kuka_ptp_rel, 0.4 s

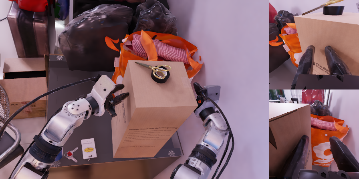R joints -46 -58 -24 51 17 19 53, 403 -391 376, 97 16 -16, 16 -99 1, 44. L joints -65 -8 -14 15 -13 45 -20, 378 -158 376, 53 -84 -16, -85 -53 1, 19. Camera 13 -2 919, 54 -28 -79, -14 -96 25

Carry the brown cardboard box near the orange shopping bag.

R: PTP_REL {A1 18.75, A2 -1.68, A3 -12.45, A4 -15.24, A5 5.79, A6 7.16, A7 -2.38}
R: GRIP(46.8)
L: PTP_REL {A1 2.95, A2 3.52, A3 0.56, A4 -7.06, A5 -0.74, A6 3.99, A7 -2.30}
L: GRIP(20.5)
